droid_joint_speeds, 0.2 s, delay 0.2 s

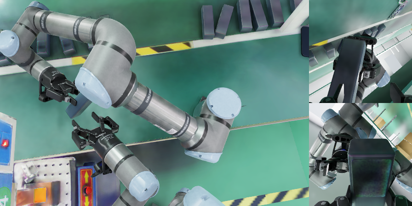R joints 92 -32 51 -11 -77 -45, 452 -51 214, -97 19 14, -23 -69 -68, 50. L joints -103 -94 -157 55 84 214, 394 3 251, 91 -31 -28, 42 75 52, 70. Camera 107 63 1045, 12 -25 -96, -90 -44 0

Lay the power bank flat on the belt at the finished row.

[0.06, -0.74, 1.16, -1.48, -1.06, -0.81, 0.90, 0.03, 0.32, 0.33, -1.27, -0.01, -1.40, 0.20]
